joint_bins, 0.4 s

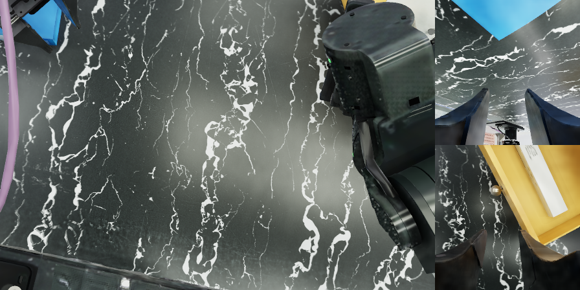R joints 38 84 76 -42 28 27, 333 -122 213, 74 -1 -67, 2 -100 4, 39. L joints -4 114 91 -73 6 -59, 331 237 82, -10 -10 -99, 84 -55 -3, 40. Camera 143 -9 767, 13 3 -99, 22 -98 0

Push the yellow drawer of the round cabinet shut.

137 167 169 104 157 170 106 128 128 128 128 128 128 115
